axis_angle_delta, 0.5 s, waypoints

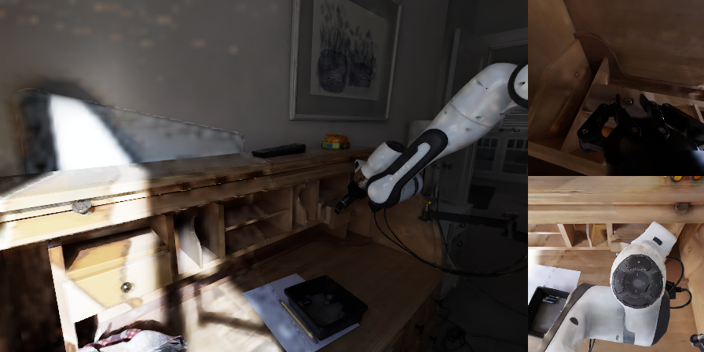R 720 -178 199, 62 -17 -77, 0 98 -21, 45. Camera 179 679 539, 75 -63 -21, -65 -76 0

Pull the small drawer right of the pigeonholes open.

position: 0.1 -0.2 0.1; rotation: 0.98 -0.05 0.18 0.6; gripper: 0.2
